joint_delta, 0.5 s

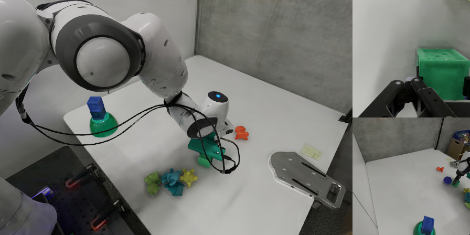R joints -13 55 -1 -100 2 154 -33, 615 -160 32, 0 0 -100, -30 96 0, 48. Camera 177 -394 723, 52 51 -68, 70 -72 0

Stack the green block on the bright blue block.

R499497500498500499499459
